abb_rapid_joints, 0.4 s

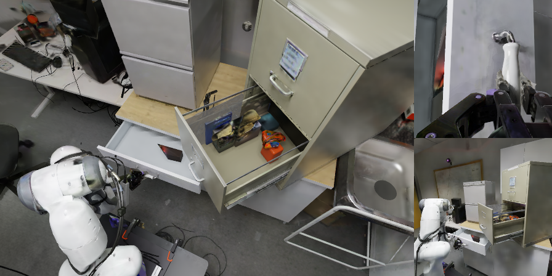R joints 36 24 11 -146 -101 115 62, 422 188 -88, 79 -40 -46, -51 -3 -86, 13. Camera 88 -346 1102, 49 23 -84, 42 -91 -1
MoveAbsJ [35.8,23.9,11.4,-146.4,-101.5,115.0,61.9], vmax, fine, tool0;
g_MoveTo 12.9;

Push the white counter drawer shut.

MoveAbsJ [29.3,32.2,5.9,-128.6,-107.1,122.3,51.5], vmax, fine, tool0;
g_MoveTo 0.0;
